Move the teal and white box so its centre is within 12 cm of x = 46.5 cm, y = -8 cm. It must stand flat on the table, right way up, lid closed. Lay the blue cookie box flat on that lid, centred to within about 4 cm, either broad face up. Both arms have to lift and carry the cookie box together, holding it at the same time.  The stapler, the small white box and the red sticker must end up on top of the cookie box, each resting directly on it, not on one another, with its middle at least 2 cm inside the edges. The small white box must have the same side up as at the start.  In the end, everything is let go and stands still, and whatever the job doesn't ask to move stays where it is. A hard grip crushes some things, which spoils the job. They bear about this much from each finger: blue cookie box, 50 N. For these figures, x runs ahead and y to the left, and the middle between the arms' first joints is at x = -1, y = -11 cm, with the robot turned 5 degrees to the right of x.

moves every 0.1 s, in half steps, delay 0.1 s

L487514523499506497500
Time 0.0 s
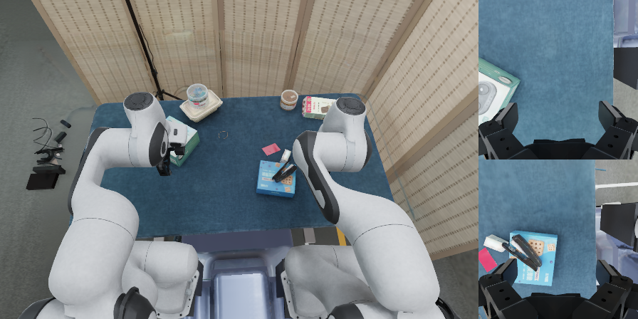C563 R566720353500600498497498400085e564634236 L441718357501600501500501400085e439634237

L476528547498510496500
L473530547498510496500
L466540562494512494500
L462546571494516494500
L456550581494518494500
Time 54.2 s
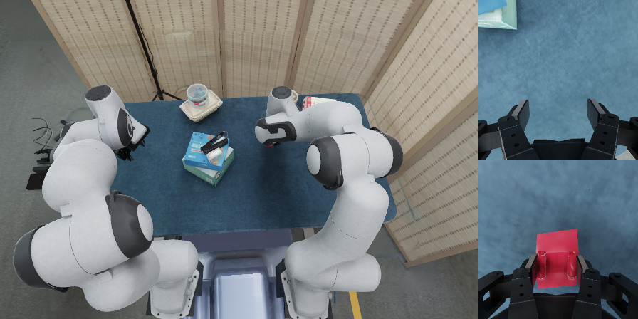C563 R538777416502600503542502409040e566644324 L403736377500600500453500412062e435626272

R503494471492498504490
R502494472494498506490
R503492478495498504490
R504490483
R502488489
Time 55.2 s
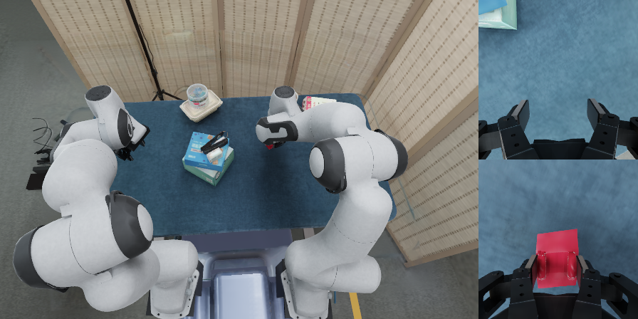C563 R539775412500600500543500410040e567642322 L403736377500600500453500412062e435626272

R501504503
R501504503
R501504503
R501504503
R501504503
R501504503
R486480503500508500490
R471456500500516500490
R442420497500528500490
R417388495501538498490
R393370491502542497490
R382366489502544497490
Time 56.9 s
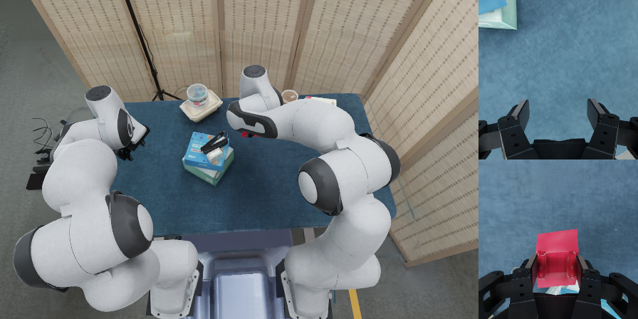C563 R509746408500600500504500400040e557635310 L403736377500600500453500412062e435626272

R436462498498530499490
R433464499498528499490
R425464501498530499490
R411464501498532499490
R422472501500524500490
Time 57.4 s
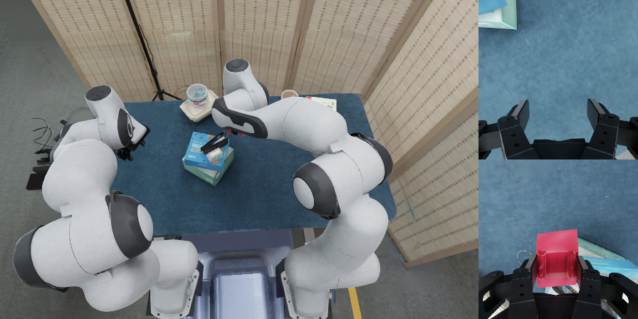C563 R496739406500600500486500401040e554635309 L403736377500600500453500412062e435626272

R417476502500526500490
R414480503498530499490
R406480505499534497490
R423484507499526497490
R420492509501530496490
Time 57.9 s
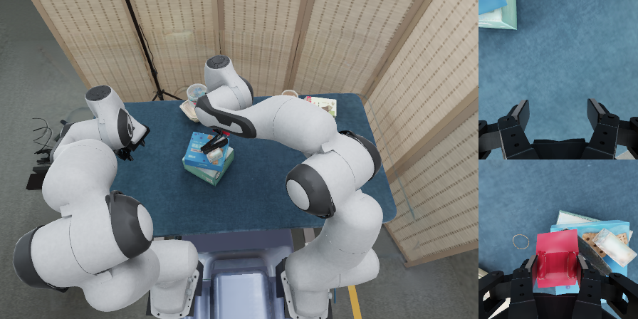C563 R481734404498600499469499405040e550637311 L403736377500600500453500412062e435626272

R418498511501536496490
R423502514502534494490
R419520513503538495490
R419534513503542495490
R432536515503538495490
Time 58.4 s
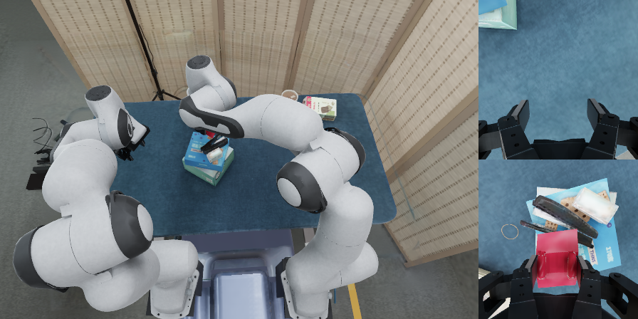C563 R467735402498600498451497413040e545641315 L403736377500600500453500412062e435626272

R446550517503536495490
R458556523505532496490
R466558526505530496490
R471552526508526496490
R473538526509520497490
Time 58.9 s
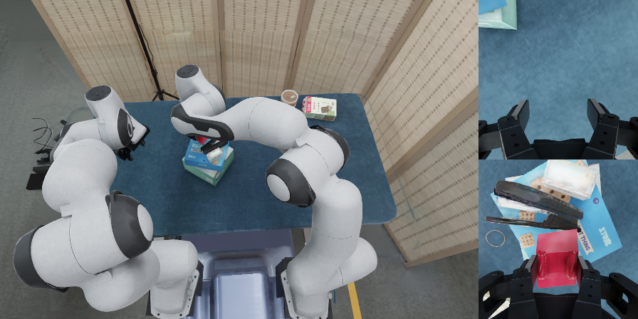C563 R460745400499600496435496424040e540646320 L403736377500600500453500412062e435626272

R477530523509516497490
R480524523508512498490
R484520523508512498490
R486518524508510498490
R487518523508510498490
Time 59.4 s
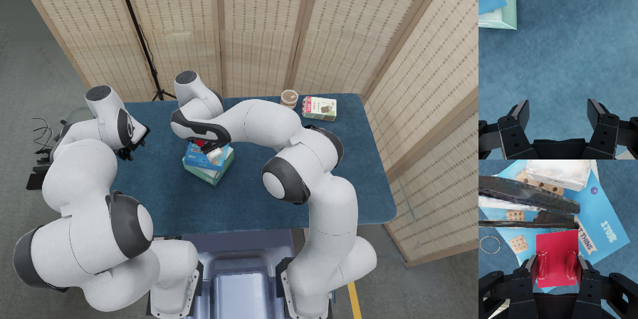C563 R458751401499600496429497430040e538649322 L403736377500600500453500412062e435626272

R486520522508508498490
R486520522508508498490
R485516519508506498490
R487510520509506497490
R487504520511504498490
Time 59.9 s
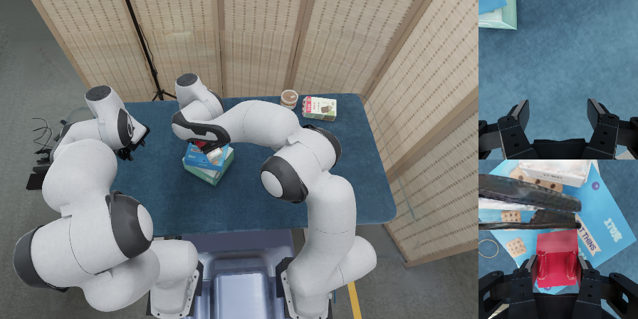C563 R458754401499600495426496433040e537650323 L403736377500600500453500412062e435626272

R487500520511504498490
R487500520510502499490
R489500519508502498490
R490500515507502497490
R492500512
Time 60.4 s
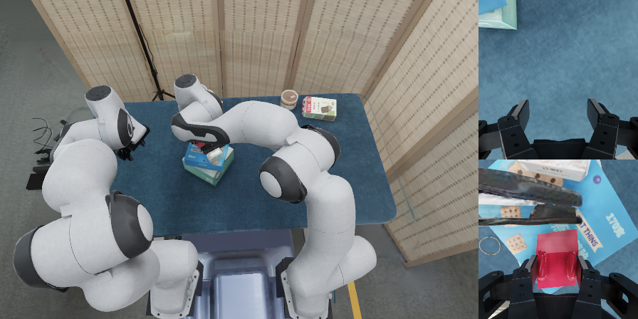C563 R457754402500600498425499433040e537650323 L403736377500600500453500412062e435626272

R494502508
R497502505
hold
hold
hold
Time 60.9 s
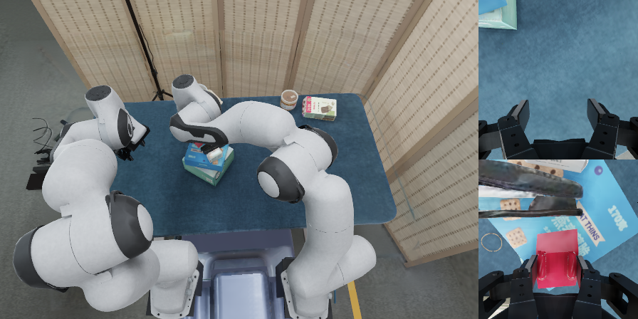C563 R456755404501600500425500434040e535651324 L403736377500600500453500412062e435626272

hold
R502498497
R502498497
R502498497
R502498497
R502498497
R502502497
R502506497
R502506497500500500514
R502506497500500500512
R502506497500500500512
R502504497500500500506
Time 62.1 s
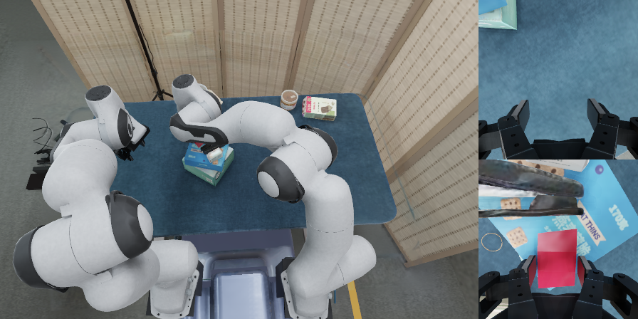C563 R456755404500600500425500434049e535651324 L403736377500600500453500412062e435626272

R502504497
R502504497
R502504497
R501504498
hold
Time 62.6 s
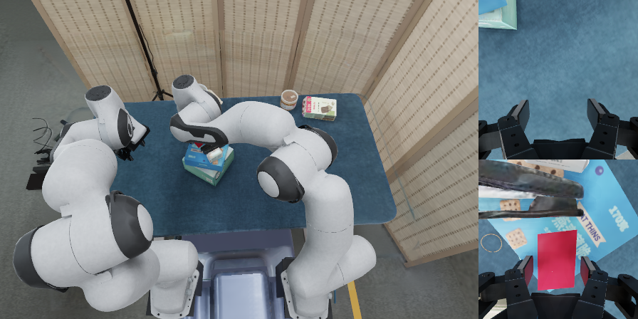C563 R456755404501600500425500434052e535651324 L403736377500600500453500412062e435626272

hold
hold
R500478500
R502458501
R504426498
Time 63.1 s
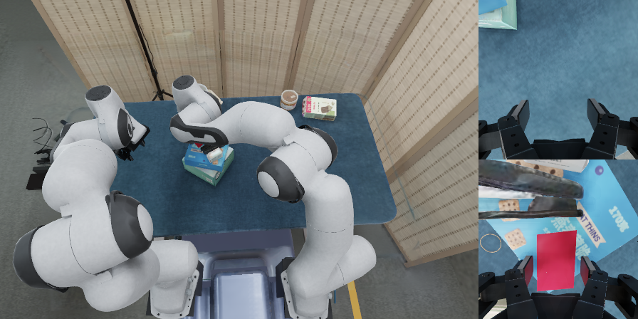C563 R456755403500600500425500434052e536651323 L403736377500600500453500412062e435626272

R507400497
R524380485
R541370474
R553374463493500500500
R563382456492498502500
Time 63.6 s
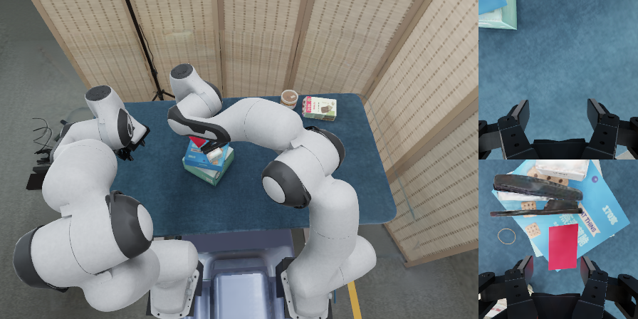C563 R458739404501600503424503435052e538646318 L403736377500600500453500412062e435626272

R560406453492496502500
R554426452492496502500
R538456458492496502500
R523476462492496502500
R512492467490496501500
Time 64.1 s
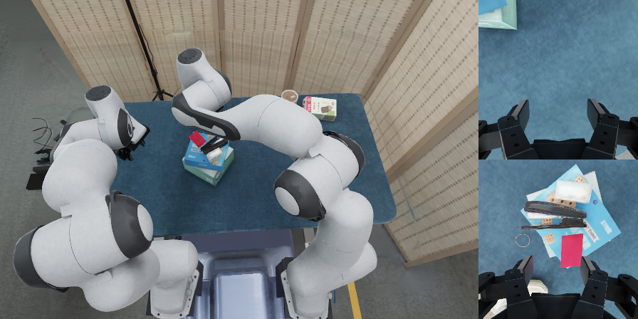C563 R467724402501600504424503435052e544638310 L403736377500600500453500412062e435626272

R506496473490496501500
R505496474491496503500
R504494479491496503500
R507492483493496503500
R505492489
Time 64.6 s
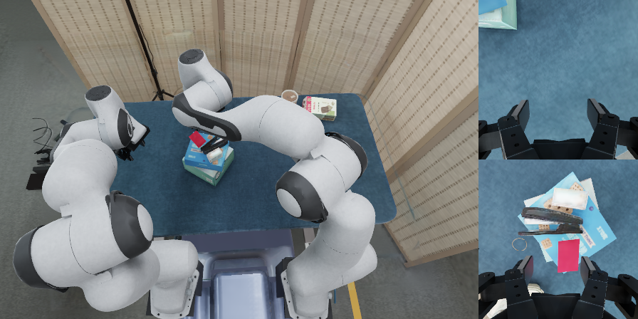C563 R467724399500600501425501434052e544637309 L403736377500600500453500412062e435626272

R503494492
R501496496
hold
hold
hold
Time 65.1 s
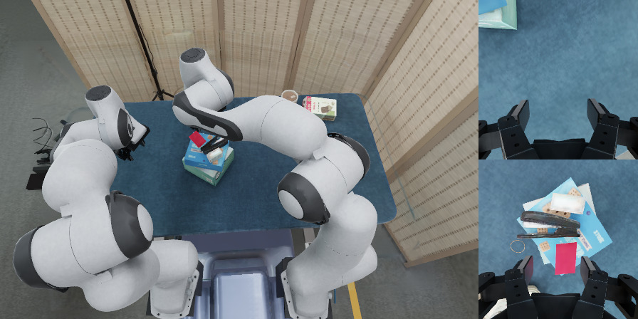C563 R468723398500600500425500434052e545637308 L403736377500600500453500412062e435626272

hold
hold
hold
hold
hold
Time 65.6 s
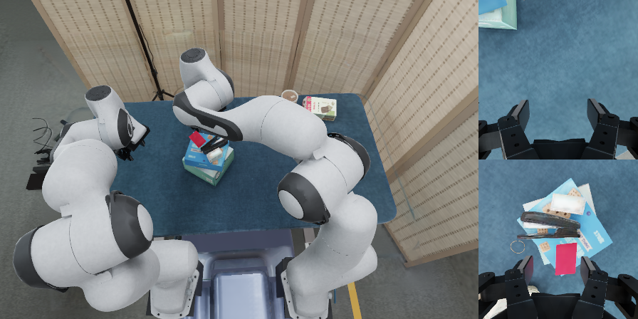C563 R468723398500600500425500434052e545637308 L403736377500600500453500412062e435626272

hold
hold
hold
hold
hold
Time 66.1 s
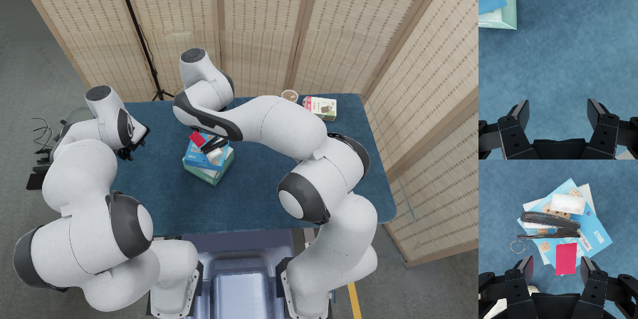C563 R468723398500600500425500434052e545637308 L403736377500600500453500412062e435626272

hold
hold
hold
hold
hold
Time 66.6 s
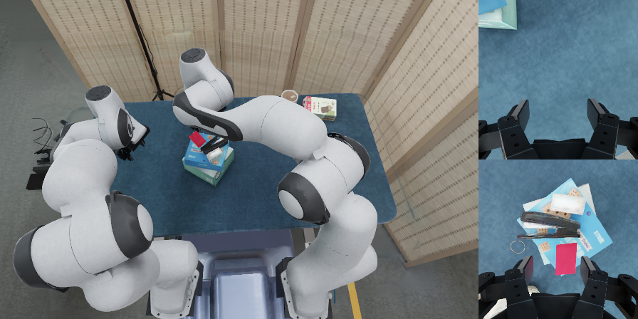C563 R468723398500600500425500434052e545637308 L403736377500600500453500412062e435626272

done
